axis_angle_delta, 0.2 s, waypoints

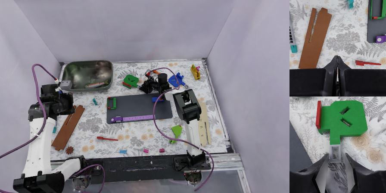R 512 -38 31, 46 84 -30, 84 -52 -17, 33. L 269 326 224, 56 -1 -83, 0 -100 1, 0. Camera -81 -27 966, 48 -3 -88, -4 -100 1

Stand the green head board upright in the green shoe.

right position: 0.1 0.7 0.6; rotation: 0.40 -0.82 0.41 3.5; gripper: 3.3
left position: 0.0 0.0 0.0
